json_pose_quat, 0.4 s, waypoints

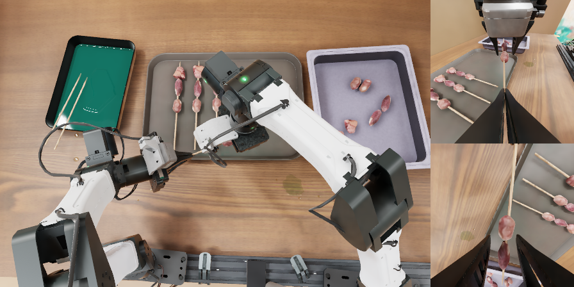R 288 58 117, -3 6 -100, 86 52 0, 41. L 235 171 104, 43 -84 -33, -89 -45 1, 3. Camera 32 53 880, 29 7 -95, 11 -99 -4
{"right": {"position": [0.288, 0.058, 0.117], "rotation": [0.030, -0.492, -0.870, -0.018], "gripper": 0.041}, "left": {"position": [0.235, 0.171, 0.104], "rotation": [0.304, 0.696, -0.426, 0.492], "gripper": 0.003}}

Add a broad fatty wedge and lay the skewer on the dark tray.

{"right": {"position": [0.300, 0.037, 0.132], "rotation": [0.002, -0.517, -0.856, -0.006], "gripper": 0.048}, "left": {"gripper": 0.000}}
